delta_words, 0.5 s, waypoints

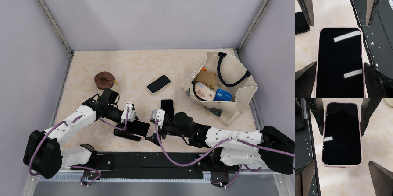R -19 809 291, -93 29 24, 26 1 97, 86. L -91 821 310, 85 47 -24, -26 -2 -97, 75. Camera 955, -3 87 49, 100 4 0

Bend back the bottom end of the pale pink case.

R left 29 up 19 away 9 tipleft 3 L close 15
